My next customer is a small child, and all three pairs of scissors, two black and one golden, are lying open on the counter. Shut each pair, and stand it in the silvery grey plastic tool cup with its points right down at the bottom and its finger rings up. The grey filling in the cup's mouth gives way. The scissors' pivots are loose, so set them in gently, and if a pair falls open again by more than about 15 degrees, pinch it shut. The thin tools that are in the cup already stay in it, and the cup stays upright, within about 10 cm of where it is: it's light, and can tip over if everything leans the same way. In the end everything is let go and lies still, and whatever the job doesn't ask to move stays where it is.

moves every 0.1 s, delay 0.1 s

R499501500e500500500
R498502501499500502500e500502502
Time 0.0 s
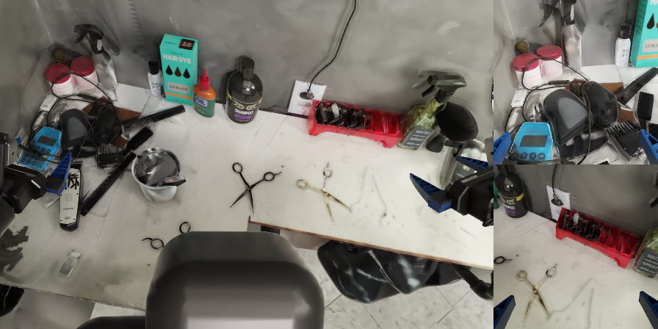C560 R602656342468557575592499540101e622657241 L418686361522527594597502476101e407702243

R495505503499499504500e500504504
R493506505498499505500e500505506
R490508506497499507500e500507509
R486510507497498509500e500509511
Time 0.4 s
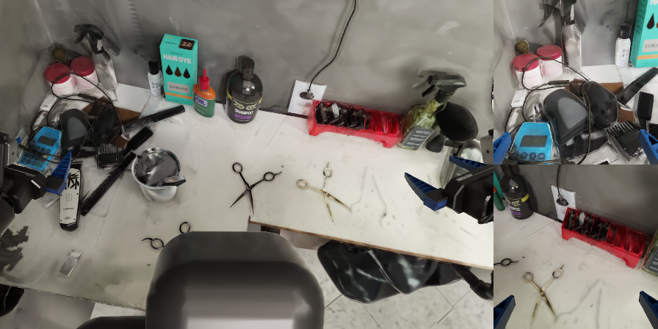C560 R599659344463557573591507541101e622659244 L418686361522527594597502476101e407702243

R483512509496498510500e499510513
R480512510495497511500e499510516
R476513511495496511500e498511518
R472514511494496512500e498512520
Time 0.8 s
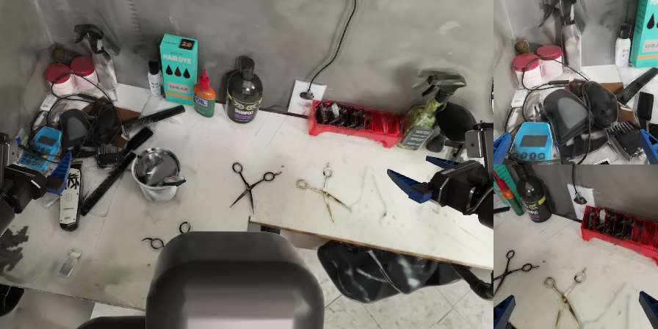C560 R591664347451556567587523543101e622663250 L418686361522527594597502476101e407702243

R468514512492495513500e497511523
R464514512491494513500e496510526
R461514512491494512500e495510527
R457513510490493511500e493509529
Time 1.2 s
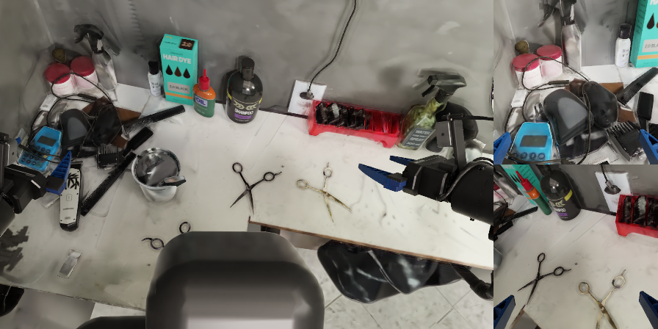C560 R576671352437554556578544545101e620667260 L418686361522527594597502476101e407702243

R454513509489492511500e492507531
R451512508488491510500e491505533
R449512506488491508500e490503534
R448511503487491506500e488501534
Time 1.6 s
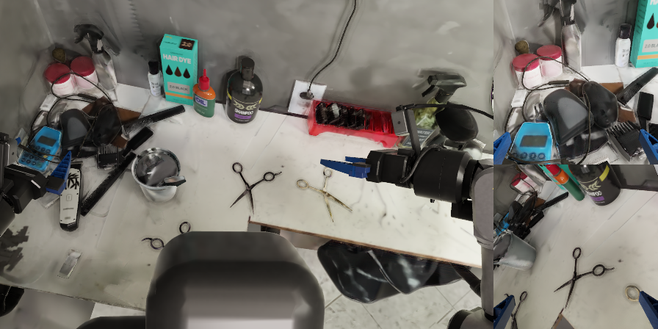C560 R557677355424553539565562543101e616669273 L418686361522527594597502476101e407702243

R447511500487490504500e487499535
R448511497487490502500e485495535
R450512495486490500500e484492535
R452512493486491498500e483489535
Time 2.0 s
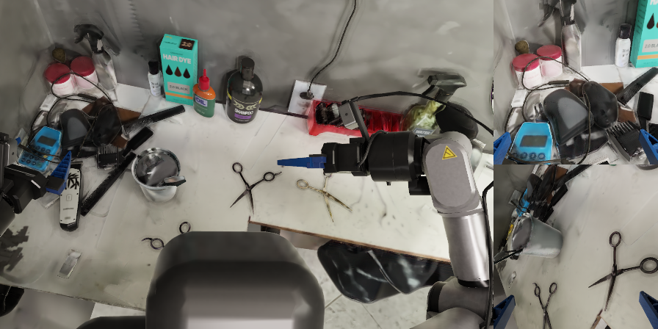C560 R536682354419556517558573537101e611668286 L418686361522527594597502476101e407702243

R456512491487492496500e482487533
R460513490488492493500e481484531
R465515489488493491500e480481531
R470515489489494489500e480479528
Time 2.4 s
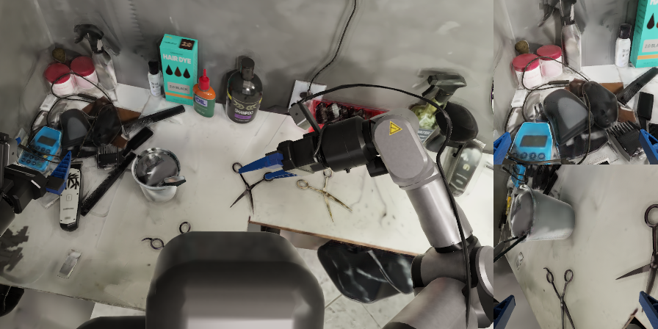C560 R520688349424565497561574529101e603662299 L418686361522527594597502476101e407702243

R477516490490495488500e480477526
R483515492491497486500e480475523
R489516495492499484500e480473521
R494514497494500484500e480472518
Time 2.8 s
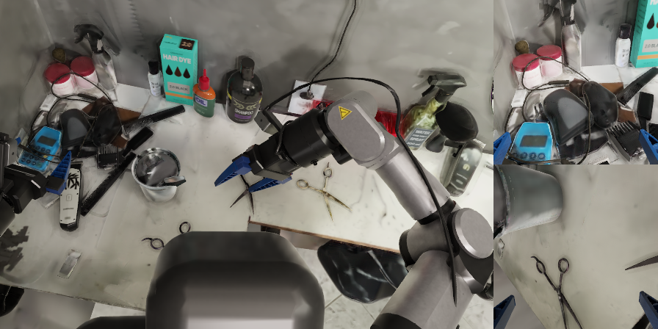C560 R512696346438577484574564522101e595652308 L418686361522527594597502476101e407702243

R501513500496501483500e481472514
R506511503497502483500e482472512
R510509505498504483500e483472509
R514507508499506483500e484472507
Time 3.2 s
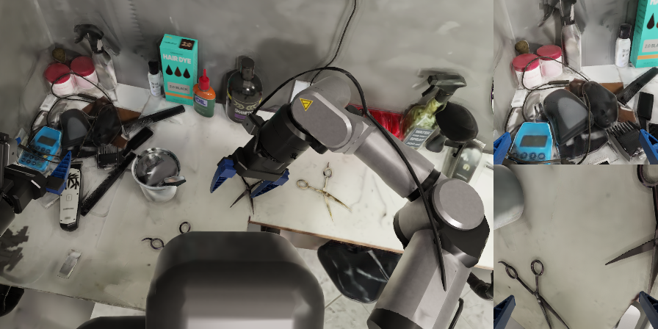C560 R515701346458589481588545515101e588641313 L418686361522527594597502476101e407702243

R517504510501506484500e485473505
R520501513502506485500e486474503
R521498514502507486500e486475501
R522495514503508486500e487476500
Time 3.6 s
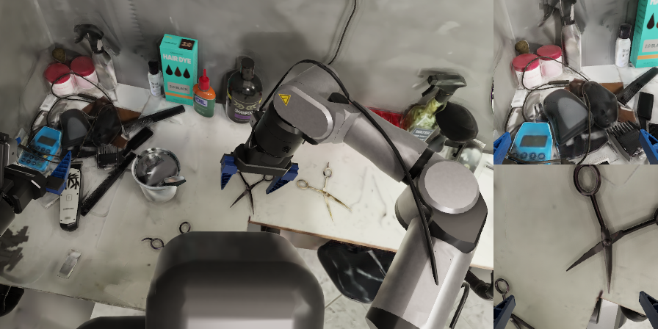C560 R522702351477596486597524506101e582631315 L418686361522527594597502476101e407702243

R522493514504508487500e489478499
R521492514504507489500e490481498
R520492513503507490500e491483498
R517491511503506492500e492485498
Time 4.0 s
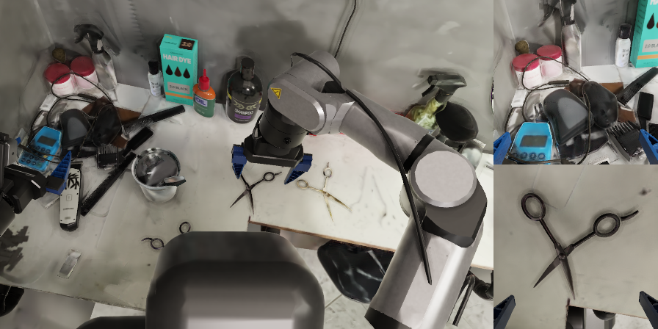C560 R531700356492599492600508496101e578623314 L418686361522527594597502476101e407702243

R514492510503505493500e494487497
R512493508503504495500e496490498
R509494505502503497500e498493498
R505496503501502498500e499495499
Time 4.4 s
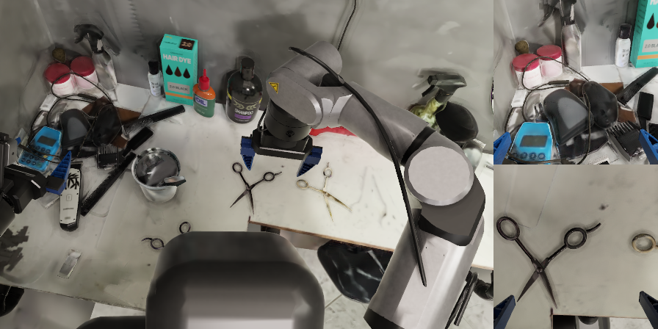C560 R536697359499600496600501491101e576619314 L418686361522527594597502476101e407702243

R502498502e499498500
hold
hold
hold
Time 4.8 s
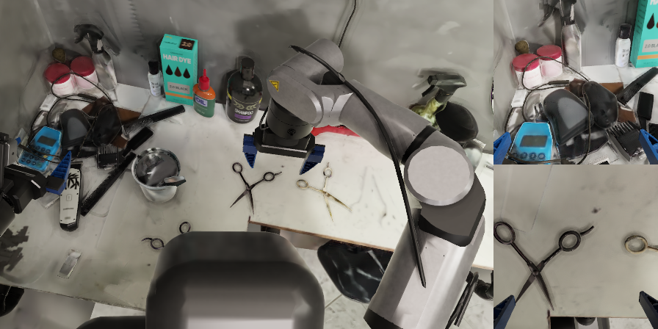C560 R537697360500600496599500490101e575619314 L418686361522527594597502476101e407702243

hold
R490510503498505501471
R483518506496508501471
R485517505496506501484
R489514504497505500500
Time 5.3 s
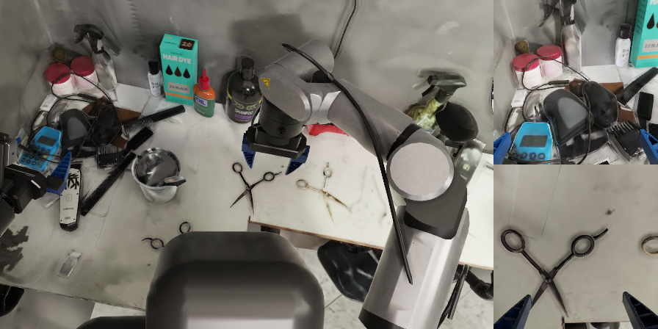C560 R532701361498600493598501482073e571622316 L418686361522527594597502476101e407702243

R491513503498504500500
R491512502498503500500
R493509503498503500500
R494508502
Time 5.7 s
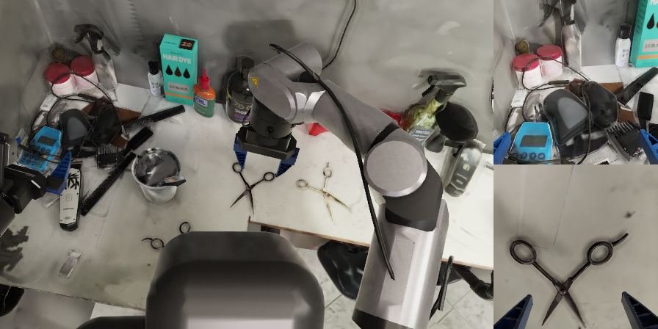C560 R528705363498599490597500477073e566625318 L418686361522527594597502476101e407702243

R496507501499502500500
R496506501
R497505502499502501500
R497504501
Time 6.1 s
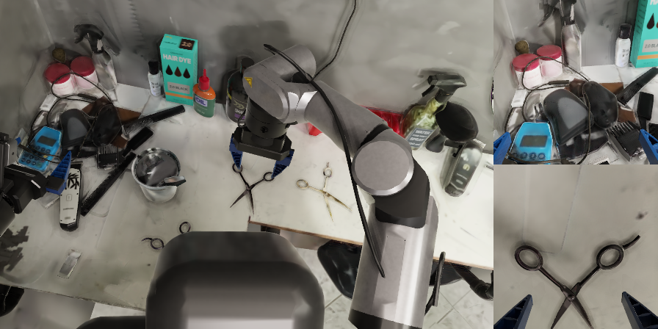C560 R526708364497599489597500475073e563627319 L418686361522527594597502476101e407702243

R497504501e493499500
R496504501499501500500e492499501
R500502502
hold
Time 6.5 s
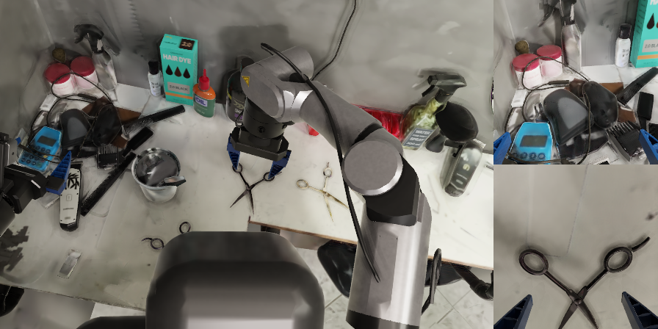C560 R525709364497599488596500473073e561628320 L418686361522527594597502476101e407702243

hold
hold
R501505504
R502510509
R503513510
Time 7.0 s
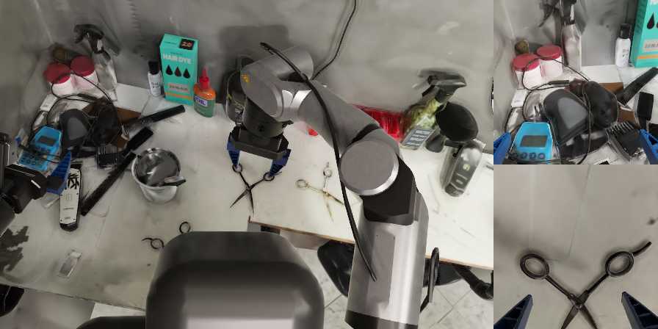C560 R525711366497599488597500474073e559630320 L418686361522527594597502476101e407702243

R503513510
R502512506
R501510501
R501508500
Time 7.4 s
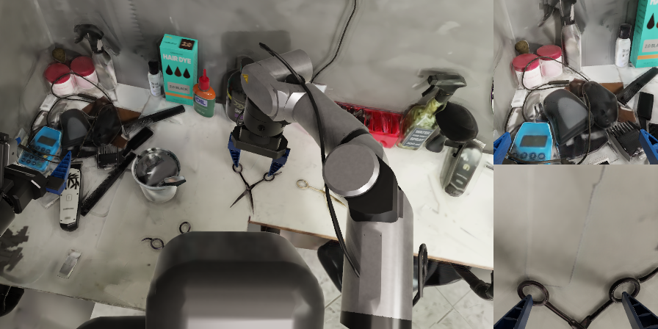C560 R526715368496599488596500473073e556634321 L418686361522527594597502476101e407702243

R501507499
R501505499
R500504499
R501502500500500500460
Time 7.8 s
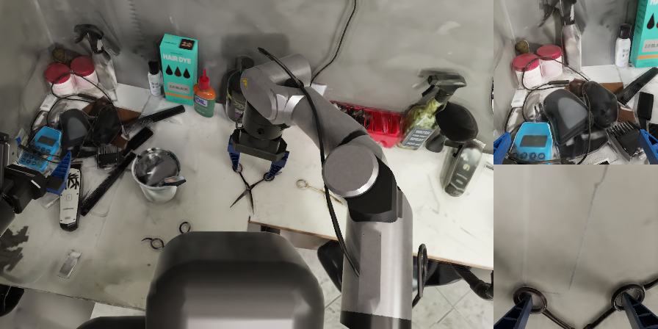C560 R526717368497599488596500473073e556635321 L418686361522527594597502476101e407702243

R501502500500500500460
R500502500500500500460
R499502500500500500461
R499502500500500500473
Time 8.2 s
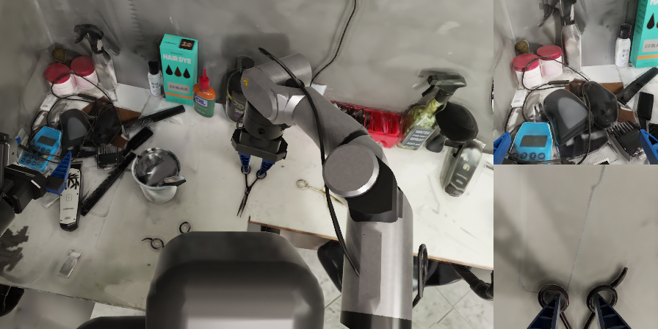C560 R526717368497599488596500473019e557635321 L418686361522527594597502476101e407702243

R500500499500500500482
R500500499500500500482
R500500499500500500482
R500491500
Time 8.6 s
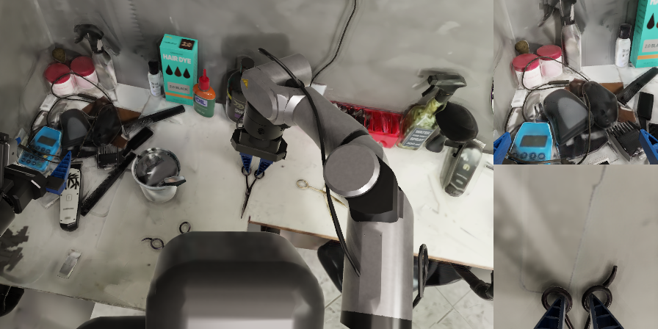C560 R526717368497599488596500473019e557634321 L418686361522527594597502476101e407702243

R500482500
R500476496501493504490
R500476492501486509490
R498477489501485511490
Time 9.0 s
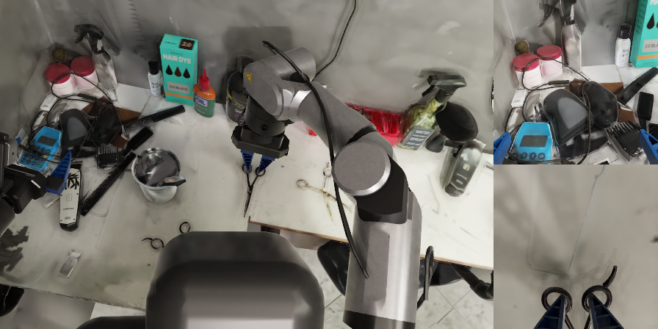C560 R526709366492599487599506484019e561630320 L418686361522527594597502476101e407702243

R494477490502485510490
R490477492503485510490
R488477494503485511490
R493486497502491506490
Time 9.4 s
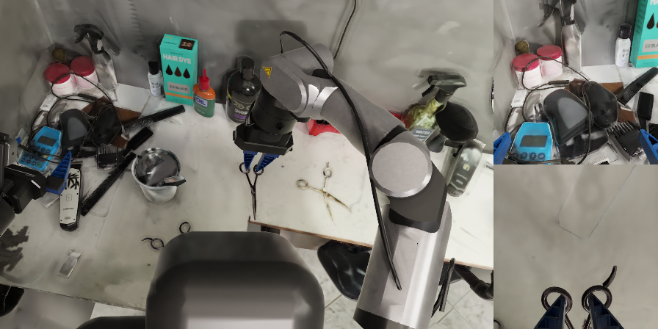C560 R523701362480597487598521507019e569626318 L418686361522527594597502476101e407702243

R498494500
hold
hold
hold
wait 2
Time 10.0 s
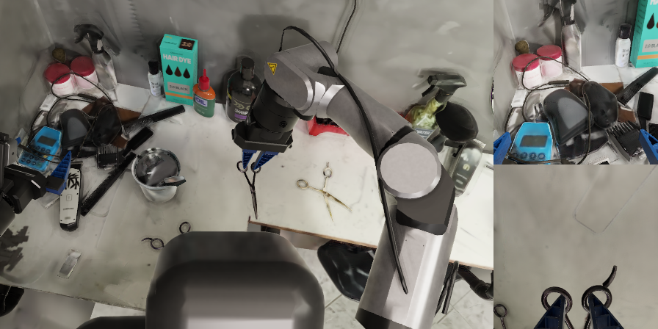C560 R522700362479597487597522509019e571625317 L418686361522527594597502476101e407702243

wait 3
R496497499501494505490
R491494499503487510490
R487490500504485511490
R483488500504485511490
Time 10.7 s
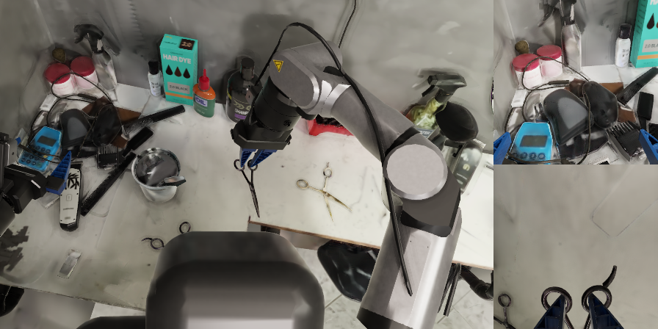C560 R519697362471595487592531525019e572626317 L418686361522527594597502476101e407702243

R479485502505485512490
R478484503505486511490e494496500
R474482503506486511490e490494501
R474481505507486511490
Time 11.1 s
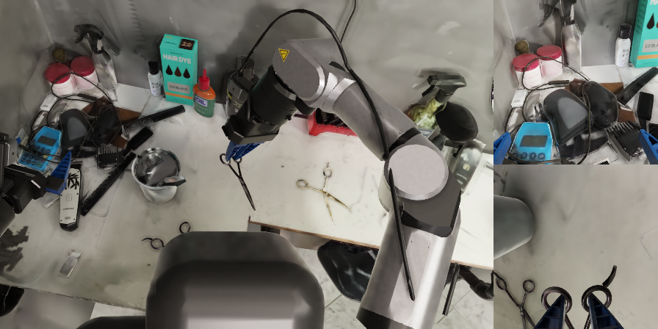C560 R509690363458590487577543548019e570626318 L418686361522527594597502476101e407702243

R471480505507486511490
R470479505507487511490
R468479504508487511490
R468479504508487511490
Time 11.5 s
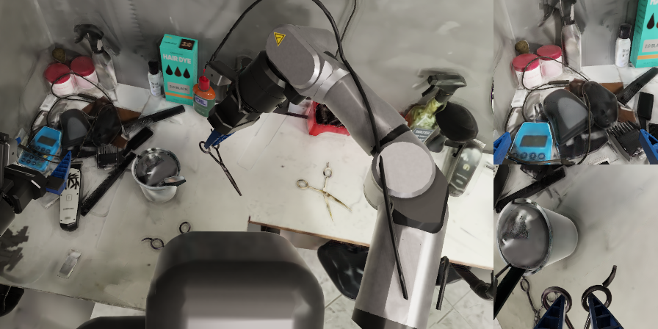C560 R497681365447584487557546568019e565626319 L418686361522527594597502476101e407702243

R466478503509487512490
R466478502509487512490
R467479501510488511490e485497500
R466480500510489511490e486496500
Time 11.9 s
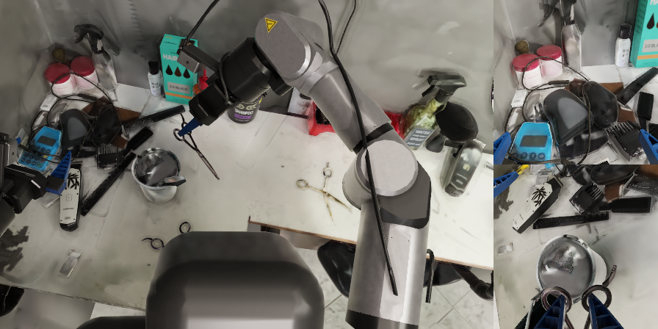C560 R483672365436575487534544583019e559626319 L418686361522527594597502476101e407702243

R468481499511489510490
R468483497511489511490
R480489497506494507490
R480492494506494506490
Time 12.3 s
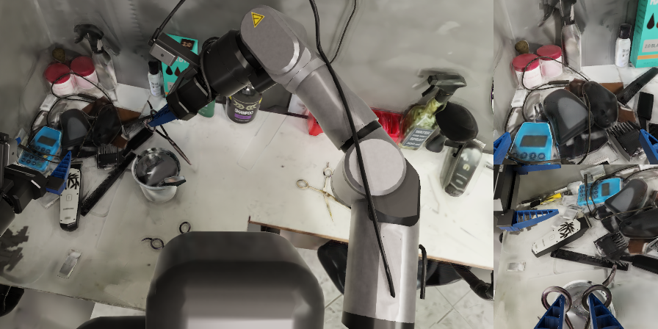C560 R472665365428568487516534592019e555626319 L418686361522527594597502476101e407702243

R473489493510491509490
R481492493506493507490
R484495492505495506490
R482495492508495506490
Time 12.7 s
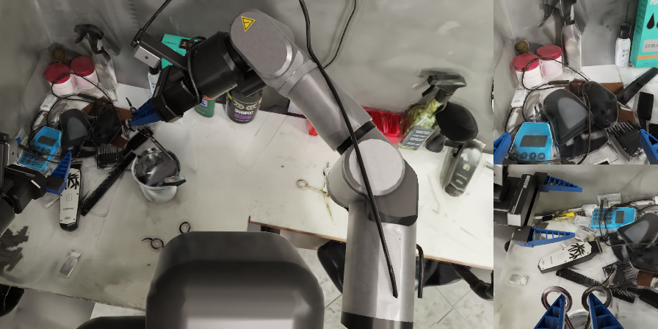C560 R463662363423562488504524597019e555626320 L418686361522527594597502476101e407702243

R483495491507494506490
R491497495504496504490
R492499495504497504490
R491498494504497504490
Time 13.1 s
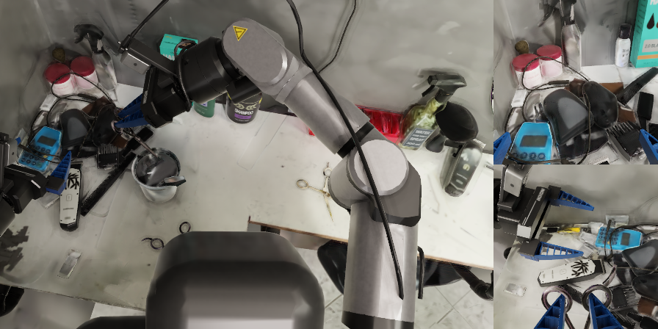C560 R457660360419558488496515599019e556627320 L418686361522527594597502476101e407702243

R493498496503498503490
R494499497503498503490
R495499497503498502490
R497500498502499502490
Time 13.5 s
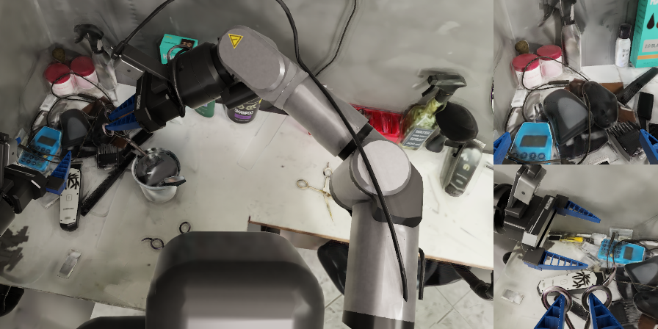C560 R455659358417555487492510599019e557628320 L418686361522527594597502476101e407702243

R496499498502499502490
R497499498502499502490
R496499498502499502490
hold
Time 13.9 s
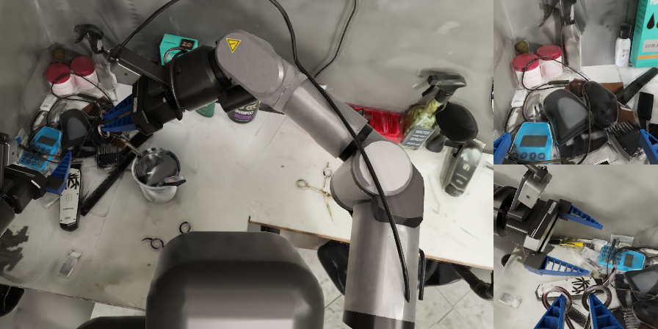C560 R453659357416553488490507599019e558629320 L418686361522527594597502476101e407702243

hold
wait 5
R504514501501500498490
R508529501501500497490
R507526500500500497490
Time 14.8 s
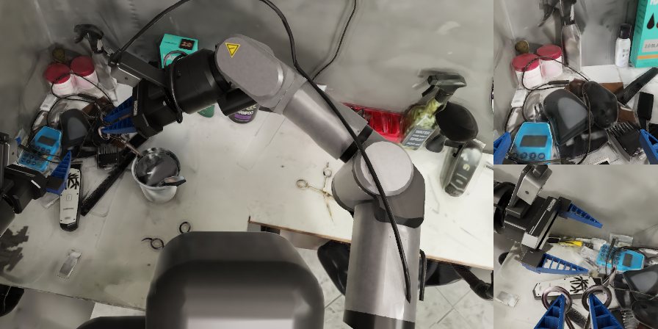C560 R454664357417555488490506599019e559630320 L418686361522527594597502476101e407702243

R507527500499500497490
R507531501500500496490
R508529501500500496490
R508524501
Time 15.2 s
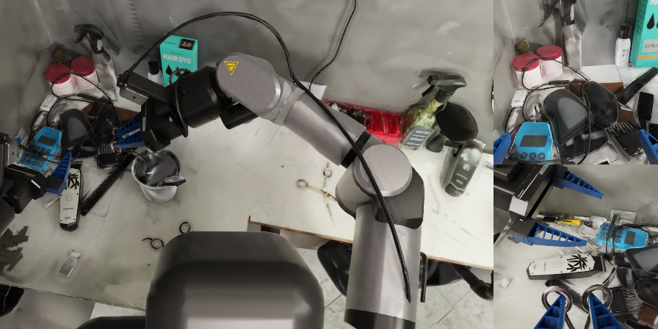C560 R457675358420558488490506599019e561634321 L418686361522527594597502476101e407702243

R509523501500500498490
R510523501
R506514500
R505512501
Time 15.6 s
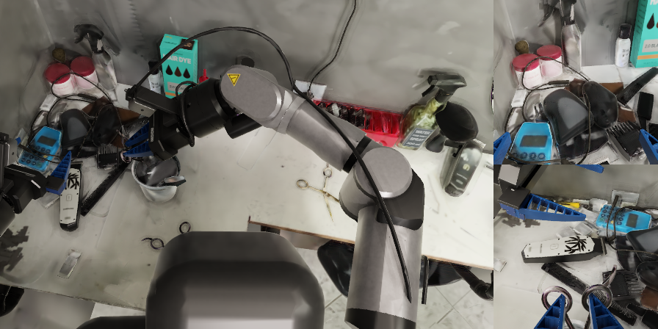C560 R460682358421560488490506599019e563637321 L418686361522527594597502476101e407702243

R504511500500500499490
R504511500
R503509500500500498490
R502508501
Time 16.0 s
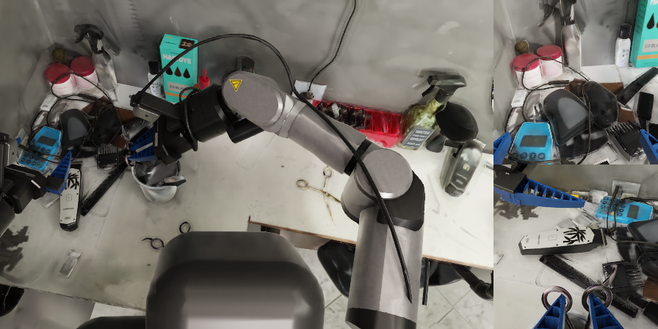C560 R461686358421561489490506599019e564639321 L418686361522527594597502476101e407702243

R501504500
R501504500
R502506500
R502507500500500498490
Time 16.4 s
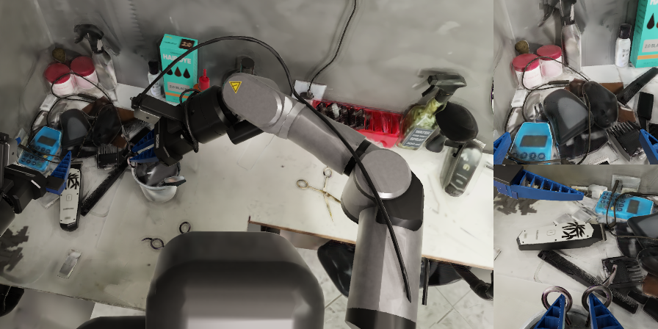C560 R462688359422561489490506599019e564639321 L418686361522527594597502476101e407702243

R502506500
R501504499
R500502499500500499514
R500502500500500499508
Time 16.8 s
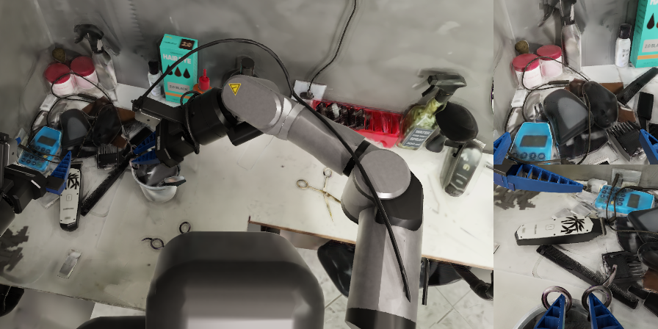C560 R462690358423563489490506599020e564639321 L418686361522527594597502476101e407702243

R500500500500500500505
hold
hold
hold
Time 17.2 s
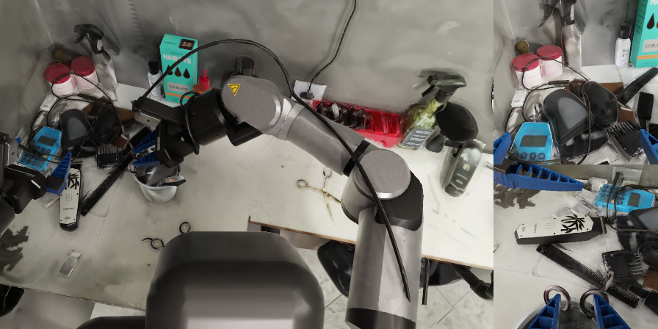C560 R462690358423563489490506599027e564639321 L418686361522527594597502476101e407702243

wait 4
R505496501
R511491502
R517481503
R520473503
R526476503496503494540
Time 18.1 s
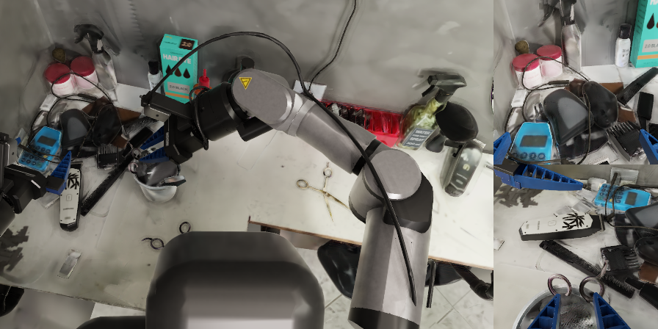C560 R469683359423563489490506599027e567636320 L418686361522527594597502476101e407702243

R530483503491507489540
R533489505491508487527
R535494505492508487508
R522497504495506492500
